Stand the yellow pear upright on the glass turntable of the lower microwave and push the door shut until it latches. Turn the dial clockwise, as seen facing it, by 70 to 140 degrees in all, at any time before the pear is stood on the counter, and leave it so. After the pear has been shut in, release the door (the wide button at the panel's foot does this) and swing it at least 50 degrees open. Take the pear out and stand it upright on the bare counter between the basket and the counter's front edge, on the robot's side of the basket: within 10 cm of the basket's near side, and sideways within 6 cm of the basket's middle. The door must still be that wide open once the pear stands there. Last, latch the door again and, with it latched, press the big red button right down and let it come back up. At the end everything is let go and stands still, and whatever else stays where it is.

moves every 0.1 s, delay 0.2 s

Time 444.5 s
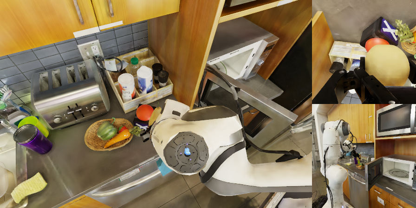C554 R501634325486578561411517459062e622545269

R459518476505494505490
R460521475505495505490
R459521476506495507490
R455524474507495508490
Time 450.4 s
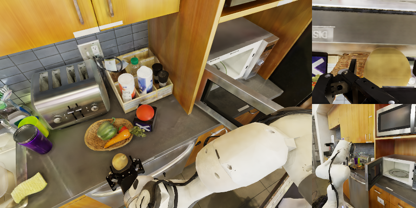C554 R461685308453539579414500449086e578579279

R520480467
R520480472
R530468475500502498500
R540458479498503497500
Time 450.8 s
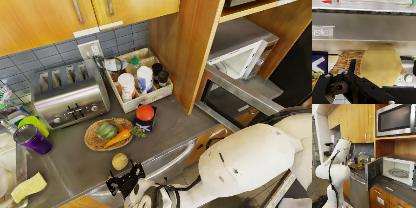C554 R463683302453541578414499449086e580577278

R549445491496505495500
R555437502495505493500
R562437513493506492460
R566442519491505491460
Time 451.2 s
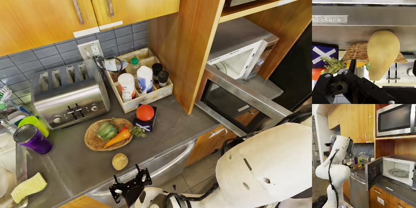C554 R472672296458545579411498454086e588567275

R564456520491505492460
R560467518491504493460
R556477515492504494460
R542486509494502495460
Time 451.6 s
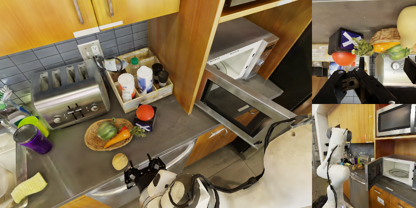C554 R488656302468556577408500462059e605552272

R541489509495502495460
R543491511494502495465
R547490514492503495474
R538490512494502496484
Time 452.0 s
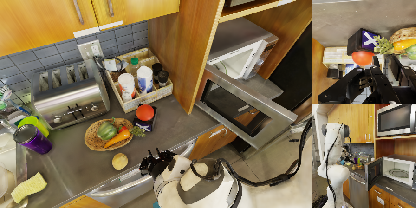C554 R500651307475563574406502467020e617546267

R539488514494502497494
R541489513494503497500
R546489515493504496500
R537490512495502497500
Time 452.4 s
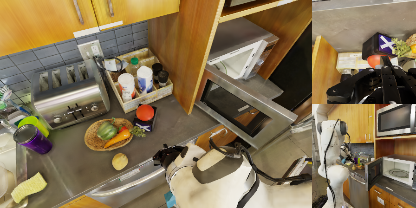C554 R511649311482569570404503472000e625543262

R537489513494502497500
R540489513493502497500
R545489515492503496500
R536490513494501497500
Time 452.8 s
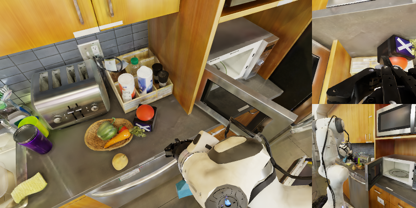C554 R522647315488575566403504477000e633541257

R537489512494501498500
R539490512494501498500
R544490514493502498500
R535491511494500499500
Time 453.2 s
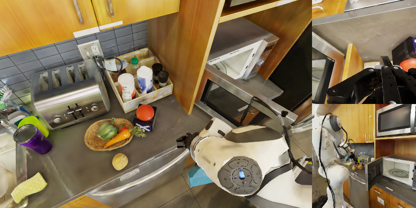C554 R533645320494580560402506482000e640541253

R535490510494500499500
R538490509494500499500
R542490510493500498500
R534491507494499498500
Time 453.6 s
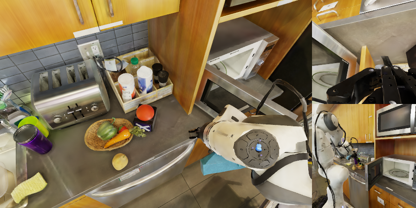C554 R544642325498584555401507485000e647541249

R536491507494499498500
R540490506493499498500
R545490507492499498500
R536491504494498498500
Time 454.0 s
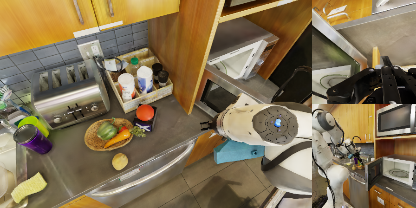C554 R555640330499587550401506487000e654542246

R537491504494498499500
R539491504493498499500
R542491505492498499500
R535492504493498499500
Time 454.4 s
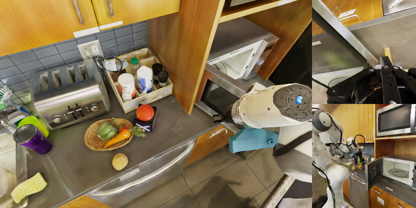C554 R566637334500590544401506488000e661544243

R531492502494497499500
R527494501495497499500
R525495501495497499500
R522496501495497499500
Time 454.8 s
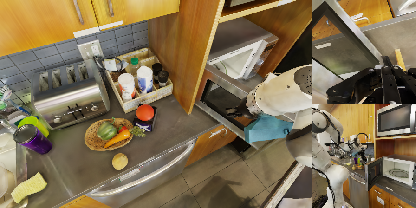C554 R576635337500592539401505487000e667546240

R519496500496498499500
R516497500496498499500
R514497500497498499500
R513498500497498499500
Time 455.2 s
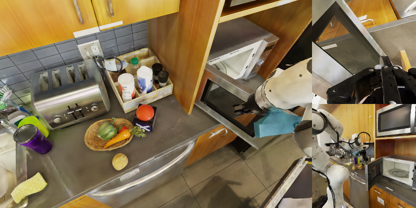C554 R582633339500593536401505487000e670547239

R513498500497498498500
R513498500497498498500
R511498500497498499500
R508498500498498499500
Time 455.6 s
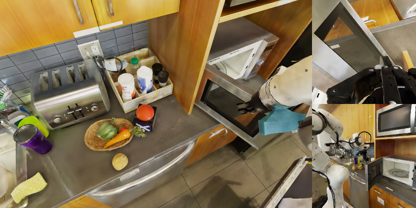C554 R584633339500594534401505486000e672548239

R507499500
R506500499
R505500499
R505500499
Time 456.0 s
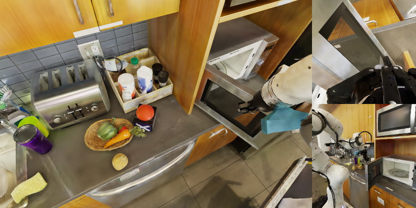C554 R585632339499594534401504486000e673548238

R504500500
R503499500
hold
hold
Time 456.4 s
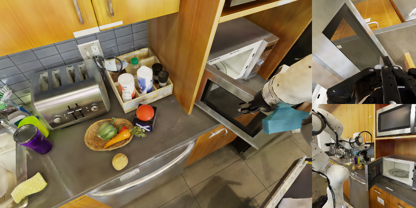C554 R586633339500594533401505485000e673548238

hold
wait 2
R508499507
R516499513
R523498519
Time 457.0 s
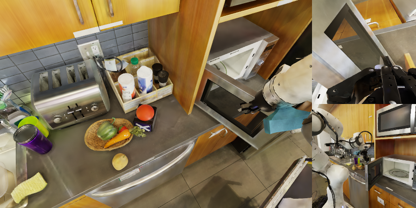C554 R587633339500595533401505484000e673548238

R527497522
R532497527502503500500
R535497530504505500500
R527497525504504499500
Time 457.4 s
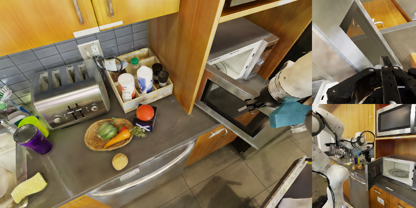C554 R593633343499595531401504485000e674549237

R527498528506505500500
R528498531507506500500
R533498535508507500500
R537500538508508500500
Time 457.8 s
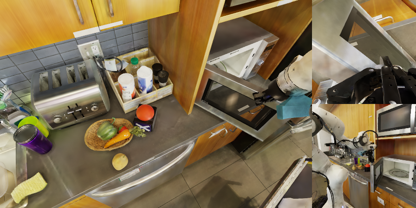C554 R602632350500595531400503491000e673549236

R537501539508508500500
R536502540508508500500
R525503531507505499500
R523503534507505499500
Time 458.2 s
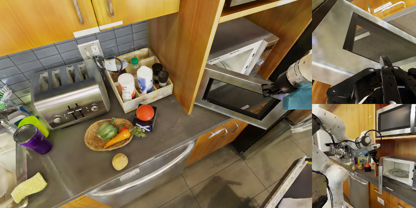C554 R613631359501593536400502500000e672549235

R522502538507506499500
R526502544508507499500
R520501537506506499500
R519502541507506499500
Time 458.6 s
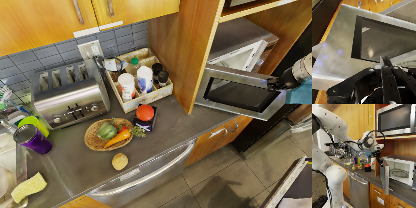C554 R620631367502591541400500506000e669548236

R518501545507507499500
R521501550508508499500
R515502541506507498500
R513502544506507498500
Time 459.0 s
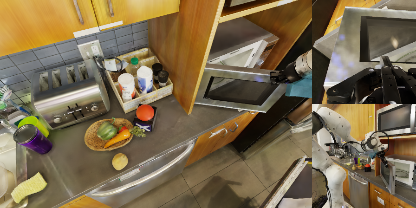C554 R627631376504589545401498511000e665545240

R511502548507507499500
R513502555508508499500
R510503545506506499500
R508503547506506498500
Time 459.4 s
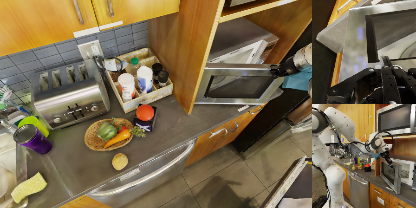C554 R631631386506587549402497518000e661543247

R506503550506505499500
R506502555507506499500
R505503560506506499500
R502504562506505499500
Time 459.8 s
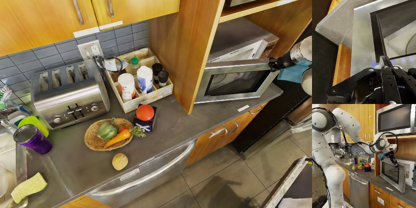C554 R634631397508585552403496523000e656541257

R498504552505504499500
R495505548504503499500
R493505545504503500500
R492504540503502501500
